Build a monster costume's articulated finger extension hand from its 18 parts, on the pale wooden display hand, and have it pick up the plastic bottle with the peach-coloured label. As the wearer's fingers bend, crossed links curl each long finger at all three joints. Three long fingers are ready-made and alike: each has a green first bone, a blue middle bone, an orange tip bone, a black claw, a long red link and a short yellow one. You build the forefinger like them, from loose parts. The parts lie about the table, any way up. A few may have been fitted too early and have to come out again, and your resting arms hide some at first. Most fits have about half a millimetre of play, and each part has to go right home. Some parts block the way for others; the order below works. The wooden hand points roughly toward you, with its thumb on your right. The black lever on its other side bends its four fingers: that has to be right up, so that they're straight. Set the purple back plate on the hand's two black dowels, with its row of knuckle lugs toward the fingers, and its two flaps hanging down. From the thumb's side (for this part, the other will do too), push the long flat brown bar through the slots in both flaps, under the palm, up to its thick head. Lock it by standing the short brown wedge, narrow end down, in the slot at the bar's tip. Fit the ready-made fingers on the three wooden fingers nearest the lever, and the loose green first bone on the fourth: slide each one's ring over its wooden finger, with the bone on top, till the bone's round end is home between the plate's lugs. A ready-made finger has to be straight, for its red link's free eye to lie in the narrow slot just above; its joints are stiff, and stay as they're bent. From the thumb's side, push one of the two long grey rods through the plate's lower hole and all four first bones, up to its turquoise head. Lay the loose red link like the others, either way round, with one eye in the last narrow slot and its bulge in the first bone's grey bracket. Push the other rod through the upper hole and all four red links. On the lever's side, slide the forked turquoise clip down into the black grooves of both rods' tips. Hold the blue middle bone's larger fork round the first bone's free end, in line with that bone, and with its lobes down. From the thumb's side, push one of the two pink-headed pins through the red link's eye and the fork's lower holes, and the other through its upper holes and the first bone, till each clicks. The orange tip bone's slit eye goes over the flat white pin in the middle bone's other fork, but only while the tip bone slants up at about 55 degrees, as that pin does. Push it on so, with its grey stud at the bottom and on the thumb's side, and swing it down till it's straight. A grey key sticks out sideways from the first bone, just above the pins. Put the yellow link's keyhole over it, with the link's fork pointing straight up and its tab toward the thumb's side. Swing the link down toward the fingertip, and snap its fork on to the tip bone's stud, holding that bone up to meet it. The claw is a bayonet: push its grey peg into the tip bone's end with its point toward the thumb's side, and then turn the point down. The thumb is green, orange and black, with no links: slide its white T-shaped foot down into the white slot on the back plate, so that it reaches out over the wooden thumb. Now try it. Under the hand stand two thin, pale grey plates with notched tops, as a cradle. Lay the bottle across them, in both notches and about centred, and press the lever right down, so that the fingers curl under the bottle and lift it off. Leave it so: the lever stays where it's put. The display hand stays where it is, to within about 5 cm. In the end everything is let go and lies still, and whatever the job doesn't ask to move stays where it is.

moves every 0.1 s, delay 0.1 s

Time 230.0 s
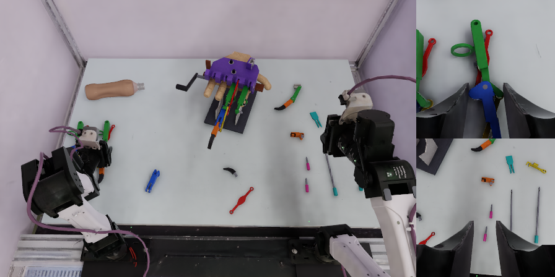C559 R572673354493557582600503506028 L401731380506531595600504492043

L502482497
L504500494495500498490
L504510494494500497490
L503508495495500498490
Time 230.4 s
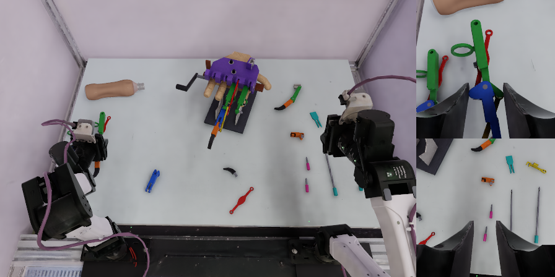C559 R572673354493557582600503506028 L401723381506529596600505492043

L502504497
L501501498
hold
L500497500
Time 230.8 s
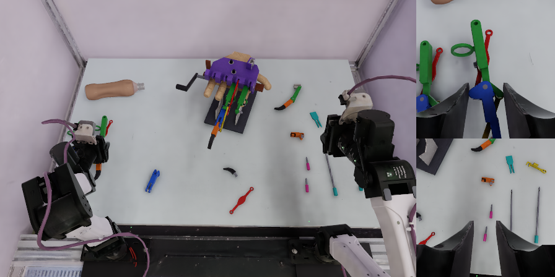C559 R572673354493557582600503506028 L402725380507533594600503492043

L499496501
L499497501
L499498501
hold
